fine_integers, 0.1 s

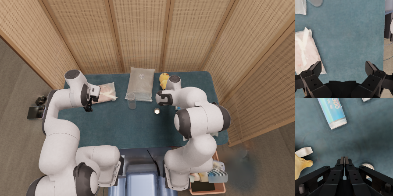R 468 -181 96, 0 0 -100, -96 27 0, 1. L 325 341 306, 0 0 -100, -100 1 0, 85. Camera -108 -20 1243, 47 1 -88, 4 -100 2
46809,-18089,9626,18890,-25044,-17,135,32485,34064,30582,22075,-22321,46,8497

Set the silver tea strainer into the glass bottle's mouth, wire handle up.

45485,-15585,9472,18890,-25053,-14,1502,32484,34063,30581,22075,-22321,43,8498
